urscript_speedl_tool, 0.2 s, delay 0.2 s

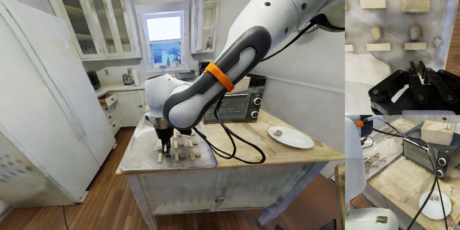R -47 387 353, 1 100 1, 2 1 -100, 14. Camera 428, -3 47 88, 100 7 0

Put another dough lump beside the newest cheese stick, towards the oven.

speedl(in_tool([-0.001, 0.000, 0.014, 0.00, 0.00, 0.00]), a=5)
rq_move(255)
